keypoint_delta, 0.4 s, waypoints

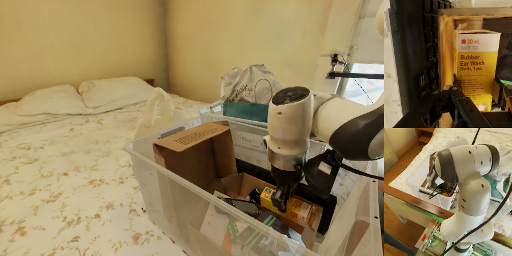R 268 429 412, 20 97 11, -67 21 -71, 41. Camera 449, -1 41 91, 100 2 0

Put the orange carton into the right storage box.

R491424492498500497505498503
